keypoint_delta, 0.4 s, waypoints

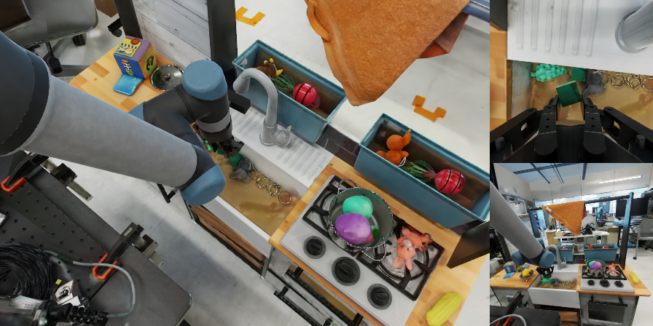R -60 767 436, 4 100 6, 85 -1 -53, 30. Camera 772, 0 89 46, 100 0 0

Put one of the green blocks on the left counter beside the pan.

R506455482555499489499497514
